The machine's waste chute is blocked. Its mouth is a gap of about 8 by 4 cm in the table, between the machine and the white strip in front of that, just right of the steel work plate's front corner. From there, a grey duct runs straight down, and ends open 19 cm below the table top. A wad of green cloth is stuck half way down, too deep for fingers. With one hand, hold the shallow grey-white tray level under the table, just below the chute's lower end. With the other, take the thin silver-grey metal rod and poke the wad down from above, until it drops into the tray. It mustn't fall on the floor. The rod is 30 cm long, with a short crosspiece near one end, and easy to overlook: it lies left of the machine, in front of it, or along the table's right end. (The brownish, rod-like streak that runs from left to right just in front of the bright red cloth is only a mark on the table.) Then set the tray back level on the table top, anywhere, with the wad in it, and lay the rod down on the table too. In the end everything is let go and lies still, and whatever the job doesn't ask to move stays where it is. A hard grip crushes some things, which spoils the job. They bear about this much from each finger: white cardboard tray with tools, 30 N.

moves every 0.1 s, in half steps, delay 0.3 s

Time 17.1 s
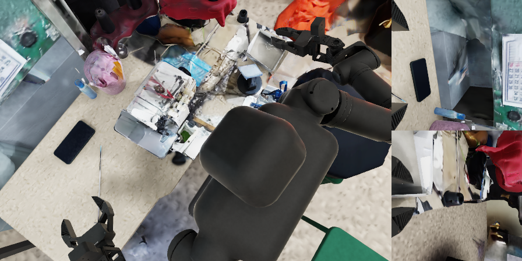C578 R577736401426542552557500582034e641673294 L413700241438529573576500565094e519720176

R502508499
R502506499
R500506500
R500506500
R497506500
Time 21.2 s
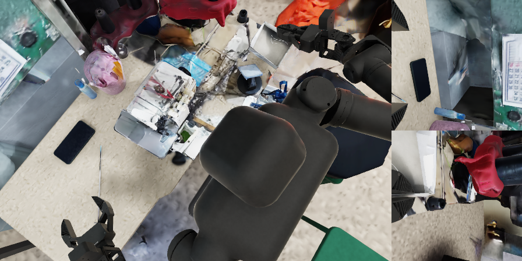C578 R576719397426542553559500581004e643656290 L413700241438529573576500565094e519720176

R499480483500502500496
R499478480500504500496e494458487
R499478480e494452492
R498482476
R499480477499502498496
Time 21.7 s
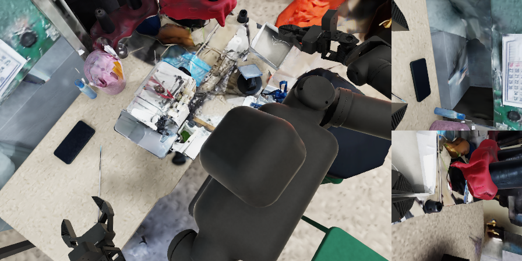C578 R576715393427542555560500580004e643648288 L413700241438529573576500565094e519720176

R499478480
R500482484502502499496e490454501
R499482483e490448506
R499486477497502500496
R499482477
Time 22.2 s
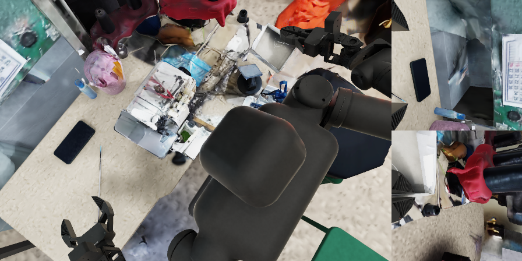C578 R576709388428542556561500579004e641639284 L413700241438529573576500565094e519720176

R499478477e483452496
R498478479500502500496e481442505
R499484477
R499486483
R499484483500502500496e481454508
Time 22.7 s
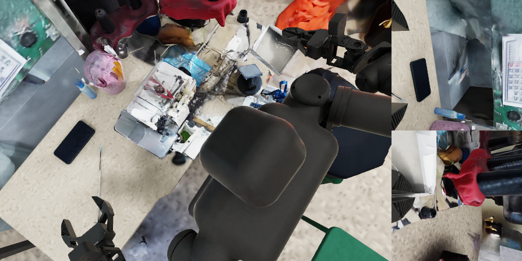C578 R575704383429542557563500578004e637628284 L413700241438529573576500565094e519720176

R499480480e476444515
R500488479
R501494489
R500498497e494488508
Re496490511
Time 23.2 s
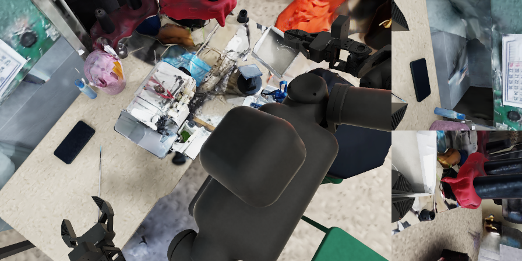C578 R575700378430542558564500577004e633617285 L413700241438529573576500565094e519720176

hold
hold
hold
R504502499502502499496e499498498
R512510493503504497496e498498501
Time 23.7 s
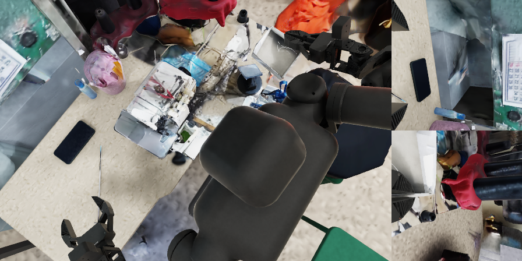C578 R575699377430542558564500577004e632615286 L413700241438529573576500565094e519720176

R523520478503504497496e500496506
R534532463503504495496e499494511
R539538447503506495496e499492514
R536536425e499490517
R532532405e496488517
R528524387494502500496e494486515
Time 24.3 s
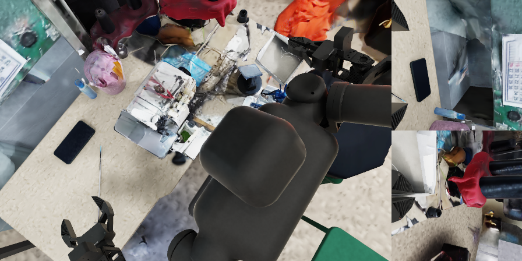C578 R580703372433542561566495575004e632614287 L413700241438529573576500565094e519720176

R518510375491502505496e493484516
R510494372486502509496e493484516
R504482374485504510496e493484516
R498472386483506511496e493486514
R497468406485504513496e495488512
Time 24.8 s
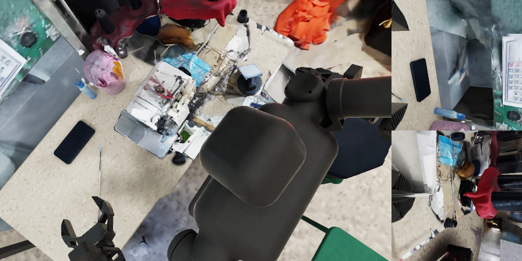C578 R585707345433541561567498575004e631611291 L413700241438529573576500565094e519720176

R497470432488504510496e495492510
R499482459491504505496e497494505
R499492483e498496504
R499498496
hold
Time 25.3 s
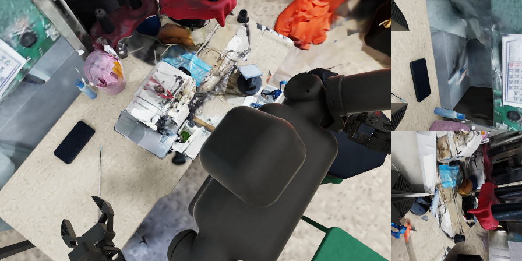C578 R584700322431541559569513572004e629608294 L413700241438529573576500565094e519720176

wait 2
R500502497e503506500
R503514495e509514495
R505530493e515526487
R507546489e522538479
R510562487502500499496e526552472
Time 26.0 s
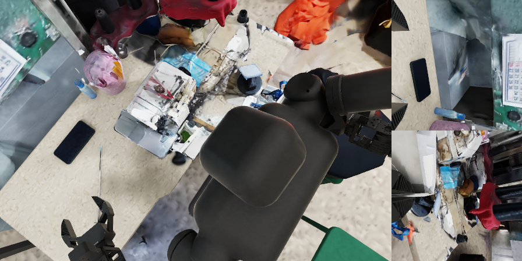C578 R585700320431542559569514571004e630609294 L413700241438529573576500565094e519720176

R508578485502500496496e530564470
R504592486e531576469
R498604486500500497496e530590467
R493616488e527602467
R482624491503500497496e521612469
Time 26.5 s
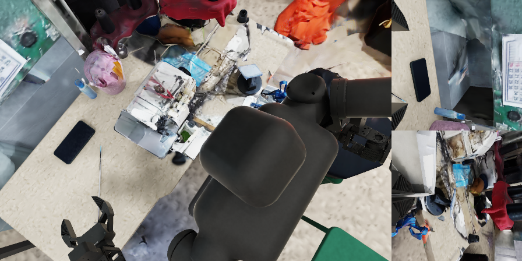C578 R587716317432543559569512571004e636621288 L413700241438529573576500565094e519720176

R472632495502498496496e514622473
R457638499502498496496e505628481
R446640504e494636487
R431640511502496499496e484640493
R419638516503494497496e472636500
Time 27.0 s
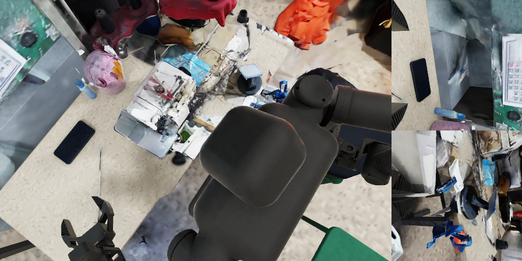C578 R583747314433546558569509572004e640648281 L413700241438529573576500565094e519720176

R407630523505496496496e462634508
R398622528505496496496e452628514
R389612533506494498496e444622521
R385602537506494498496e435612526
R381588542507494496496e432600531
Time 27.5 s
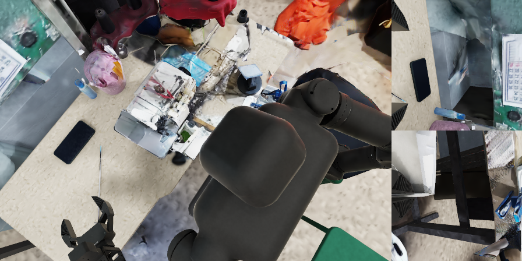C578 R565783318433548557567504574004e635682281 L413700241438529573576500565094e519720176

R383574544507494496496e431586532
R387560546507492496496e431574532
R395548544507494496496e433562533
R407536542507496496496e438552532
R417526535506496498496e445542528
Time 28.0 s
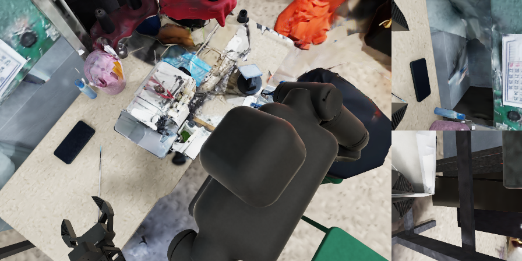C578 R537806327432548556563497578004e619707288 L413700241438529573576500565094e519720176

R432518531506496498496e454532523
R451512523e464522517
R471508512e478512508
R488504505e490506503
R496502501
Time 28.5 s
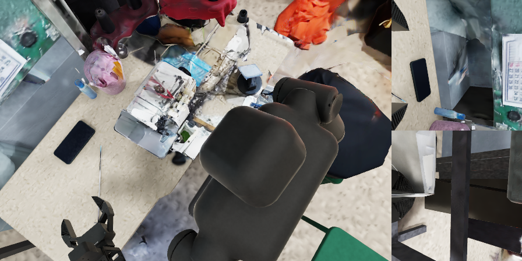C578 R517814337432547556559491580004e606719295 L413700241438529573576500565094e519720176

hold
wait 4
R478496490500492503496e497502505
R431488461494472508496e494506518
R387474428489450512496e492508531
R374460410486440514496e490508537
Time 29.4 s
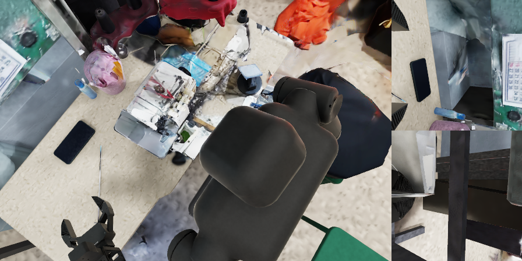C578 R514815337431546556559491580004e603720296 L413700241438529573576500565094e519720176

R394458409488444513496e490506537
R437470438492464509496e492504525
R475486474497484503496e498502510
R498498494
hold
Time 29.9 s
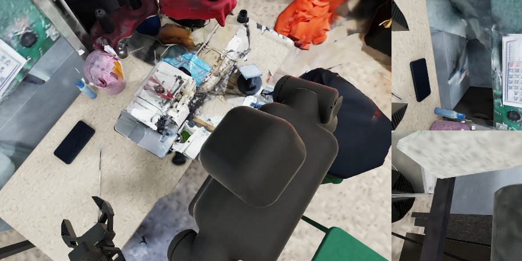C578 R490808318411543516520504598004e601722303 L413700241438529573576500565094e519720176

hold
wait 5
L499504493497506500488
L498508486496510501488
L494516465492518499462
L495524454487526498467e483448418
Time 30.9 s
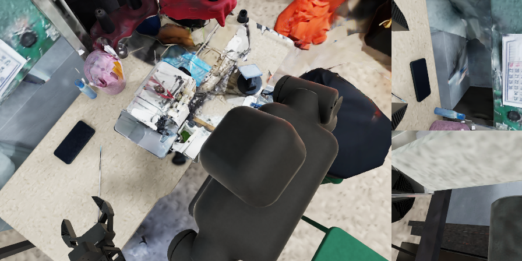C578 R488808316410543512516505599004e601722304 L413700241439529574577500564094e518719174

L492530444483530499460e479438413
L494538440482532497466
L498540442478528495469
L503542445475524495480
L505546454474524493490
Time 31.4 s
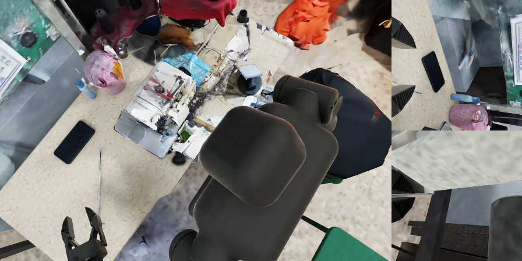C578 R488808316410543512516505599004e601722304 L413705233457536583590505544047e514710160

L506552458472522492500
L506554466471520490500
L505552475474516488500
L503538485481512490500
L501532489484508493500
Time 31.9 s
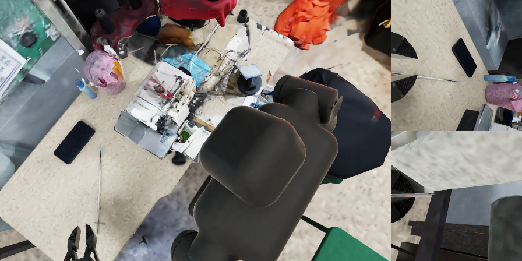C578 R488808316410543512516505599004e601722304 L414716221479557579598508521023e507698148

L502530490485508494500
L504526492488506495500
L502522493490504495500
L500518494493504495500
L500514494495504497500
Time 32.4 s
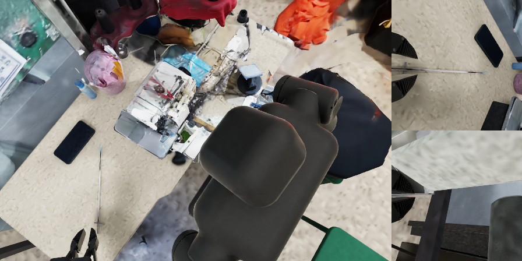C578 R488808316410543512516505599004e601722304 L414725218490570570599504511022e500691144

L502512496495504497500
L502512496495504497500
L502514496493502498500
L502514496493502498500
L502508499
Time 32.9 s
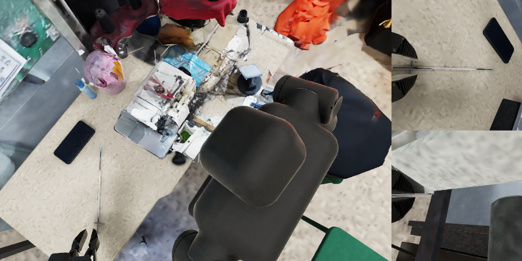C578 R488808316410543512516505599004e601722304 L414728216495574567600501507022e497688143

hold
hold
hold
hold
hold
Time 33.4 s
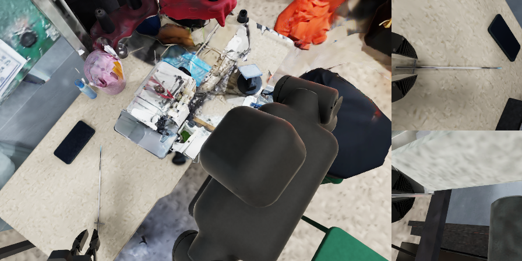C578 R488808316410543512516505599004e601722304 L415730216496577564600500506022e495687142

hold
L500510503
L501518507
L502528514
L500532516
L500528513
L499522511
L499518508
L498514507502502499500
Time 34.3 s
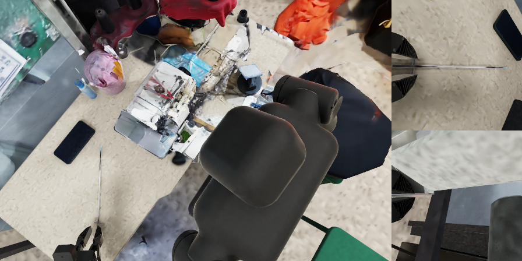C578 R488808316410543512516505599004e601722304 L415736218497577564600500506022e495688143

L498510504
L498508504
L498510504
L497510503
L498506501
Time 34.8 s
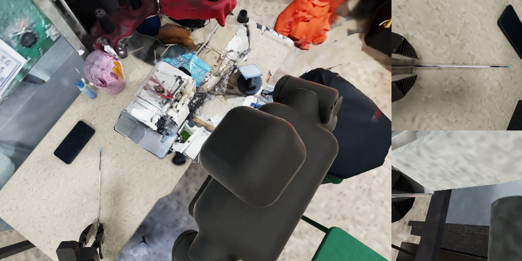C578 R488808316410543512516505599004e601722304 L415741219498577564600499505022e494688143

L498504501
L497504500
L497502500501500502477
L498500501501498502477
L498498501501498502485
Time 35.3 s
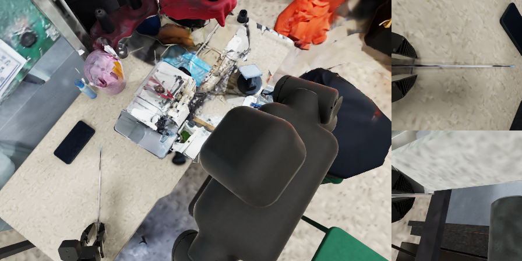C578 R488808316410543512516505599004e601722304 L415743220498577564600499505022e494689144

hold
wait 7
L498486501
L498470501
L501444502500502500496
L503424500500504503496
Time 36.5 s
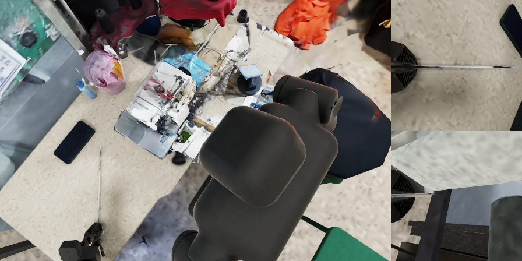C578 R488808316410543512516505599004e601722304 L415743220497576564600500506004e494689144

L502420496503510510496
L505426493506516516496
L508438491508522522496
L508442488511526525496
L508446485511524525496
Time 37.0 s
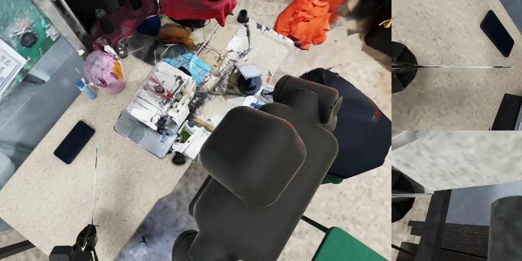C578 R488808316410543512516505599004e601722304 L415727219497575566600504500004e495687143

L506446485511524525496
L506446485512526527496
L504444486512524527496
L505444488512524527496
L505444488512526527496
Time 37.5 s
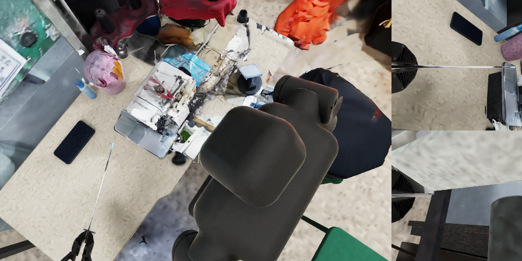C578 R488808316410543512516505599004e601722304 L418711217497568573593528478004e499690143

L510450497509524526496
L512456508510524528496e490488495
L521464524509524529496e495488494
L527476532506522529496
L533476540507524530496
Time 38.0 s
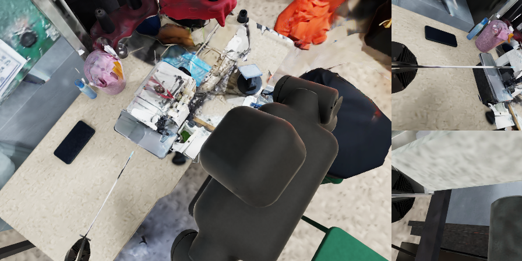C578 R488808316410543512516505599004e601722304 L421697216499559580575553461004e498693145

L533474543509524529496
L532474544509524529496e488500502
L533474545507524530496e486498502
L535478544506524529496
L533476545507524530496
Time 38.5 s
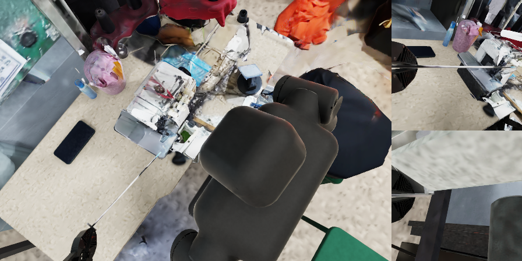C578 R488808316410543512516505599004e601722304 L429690225501553585548574453004e496693146

L532474544507524530496
L533474545507524530496
L533474545507524530496
L535474544507524530496
L533474543507524530496
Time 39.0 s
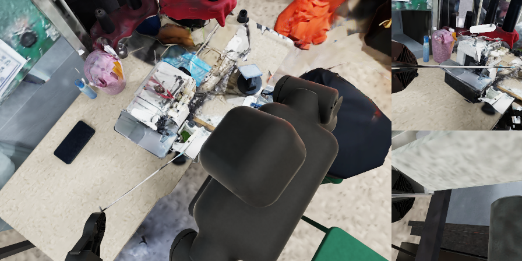C578 R488808316410543512516505599004e601722304 L437683236505549587515586451004e490694147

L533474543507526530496
L532474544507526530496
L533474545507524530496
L535472544507524530496
L535472544507524530496
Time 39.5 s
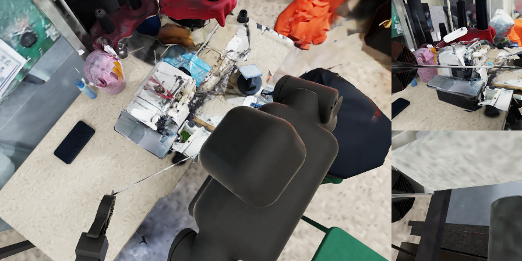C578 R488808316410543512516505599004e601722304 L445677247512545589480588458004e481694150

L533474543507524530496
L535476541506524532496
L538480542506524532496
L540484542504524533496
L543492542501524533496
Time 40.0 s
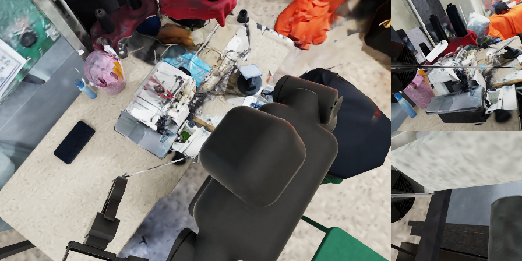C578 R488808316410543512516505599004e601722304 L454670258518543588448581471004e468691155

L545496541501524533496
L548500541501524533496
L549500540501524533496
L549498540500524534496
L546498539500522534496
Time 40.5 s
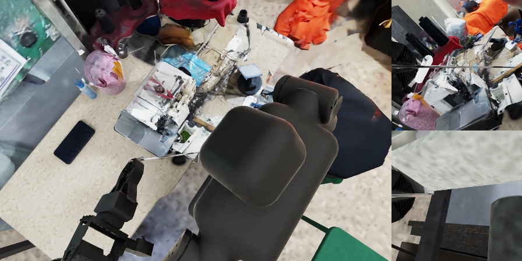C578 R488808316410543512516505599004e601722304 L465668269524546585423562488004e456683161

L546498539501522533496
L546498539501522533496
L548498541501524533496
L548498541503524534496
L546498539501522533496
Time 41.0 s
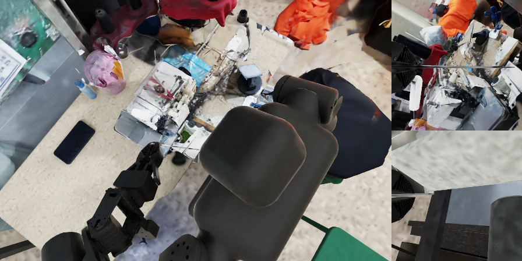C578 R488808316410543512516505599004e601722304 L477668280526553581407536506004e444672170

L541498533500520528496
L529500525500514521496
L521498522500510516496
L518498519502510514496
L515500518500508513496
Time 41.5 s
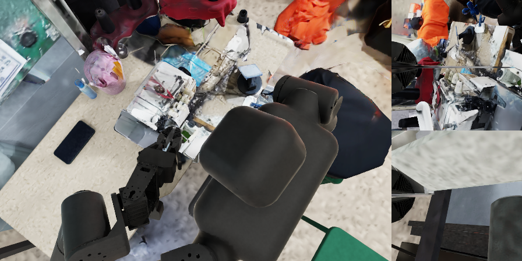C578 R488808316410543512516505599004e601722304 L488668289525559576404510524004e433665192

L512500514499506511496
L509500511499506508496
L505498509500504506496
L505498509501502504496
L505500509501502504496
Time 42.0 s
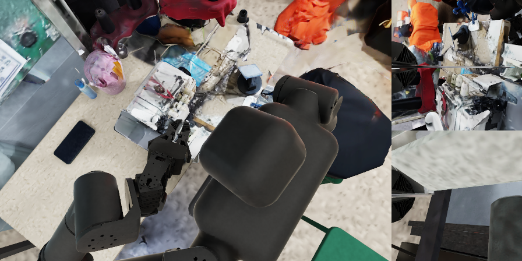C578 R488807316410543512516505599004e601722304 L492668293524562574405499532004e430661203

L508500509500504506496
L506500508500504506496
L502500506
hold
hold
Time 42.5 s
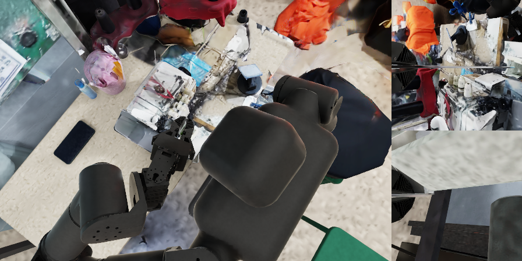C578 R488807316410543512516505599004e601722304 L494668295524563574407494536004e430659207

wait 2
L496510501500496500496
L496524501500494500496
L496550498500492500496
L495568497500492500496
L497576497499494498496
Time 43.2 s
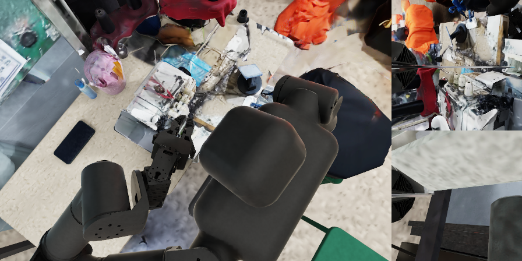C578 R488807316410543512516505599004e601722304 L494669296522563574406493534004e430660208

L499574498499494498496
L502550496
L502550496497498497496
L497556500
L503552495499498498496
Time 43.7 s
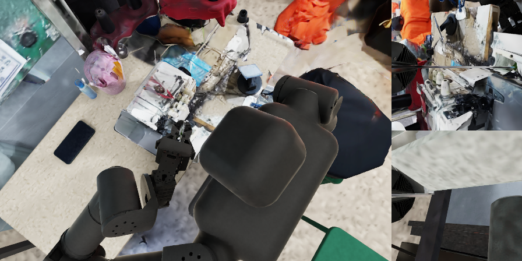C578 R488807316410543512516505599004e601722304 L492685296517563576404492528004e432673204

L503540495
L500536497
L502534499499498498496
L504526499
L505522496
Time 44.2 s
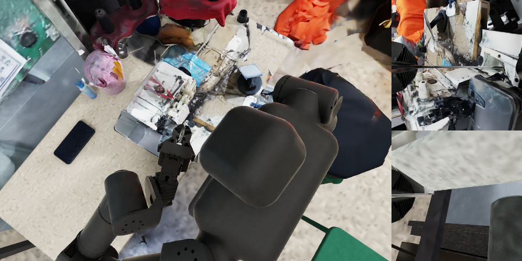C578 R488807316410543512516505599004e601722304 L491696296515563576404492526004e436685202

L503516497
L503512497
L503510500e502502487
L503512500500498497496e502500487
L500512497
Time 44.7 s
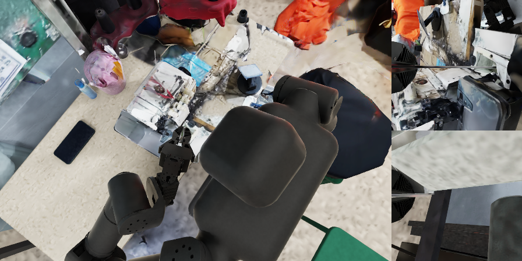C578 R488807316410543512516505599004e601722304 L491702296515563576403492525004e439690200

L505514496
L503508497
L503504497
hold
hold
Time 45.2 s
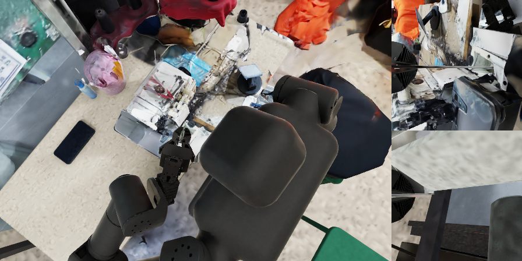C578 R488807316410543512516505599004e601722304 L491705297514563577403493524004e440691197

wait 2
L503486497
L503472497500498500496
L503444500501494502496
L504424499500494503496
L504418505
L506422510503496503496
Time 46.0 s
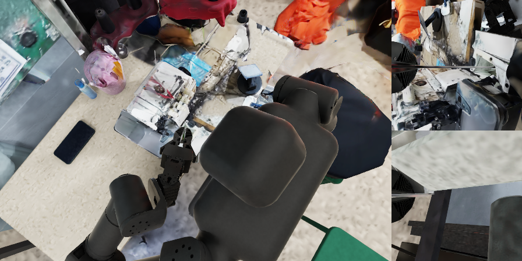C578 R488807316410543512516505599004e601722304 L492701296514563576403494523004e439688199

L507454515
L509482516
L505518512497502500496e507524520
L502540509e514548507
L501556504
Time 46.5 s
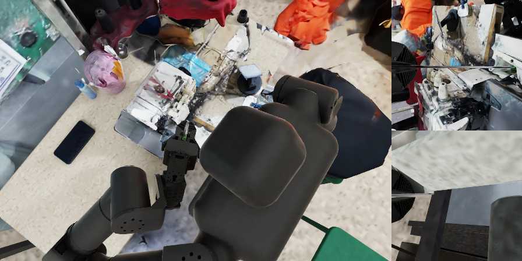C578 R488807316410543512516505599004e601722304 L495685297511562577402493520004e432674207

L502564499
L500564497499502498496
L500556497
L500540497
L503532497
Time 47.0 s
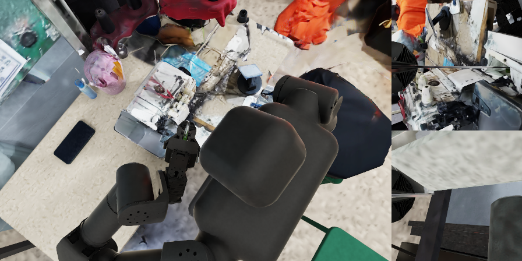C578 R488807316410543512516505599004e601722304 L494696299512563577403492521004e436684207

L502528499e522534492
L502526499e519532492
L501520502
L502516499
L502510499
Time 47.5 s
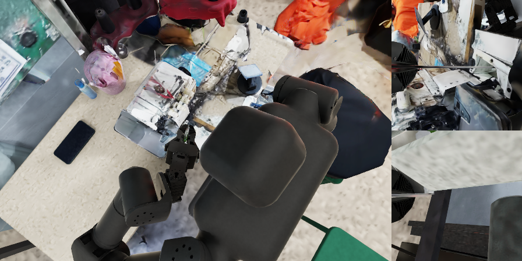C578 R488807316410543512516505599004e601722304 L494706299512563577403493521004e441694203

L502510499500502500496
L500510500
L500510500
L500510500
L500506500e499496490
